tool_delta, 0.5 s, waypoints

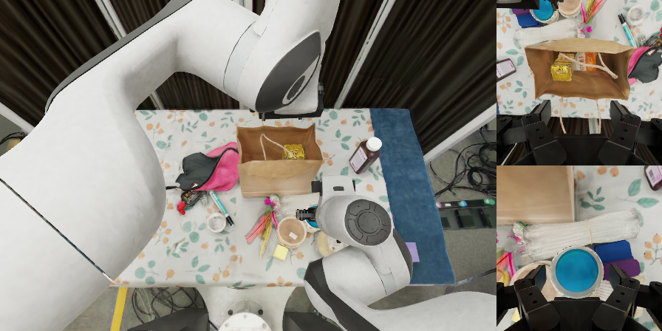R 170 749 169, 0 97 26, 100 0 0, 74. L 56 508 329, 0 100 8, -100 0 -3, 70. Camera 874, -3 92 38, 100 3 0

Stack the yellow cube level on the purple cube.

R485480478500493509499 L500500500500500500499
